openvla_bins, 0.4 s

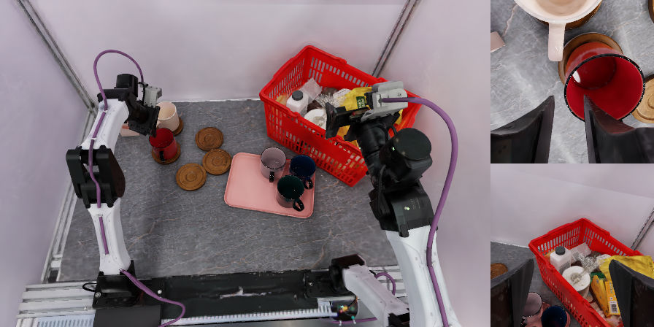R 224 -132 646, -19 -90 40, 98 -21 -1, 84. L -335 -110 1058, 13 13 98, 95 26 -16, 30. Camera 967, 1 -51 -86

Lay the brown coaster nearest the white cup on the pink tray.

128 128 128 128 128 128 255 137 121 114 129 129 128 92
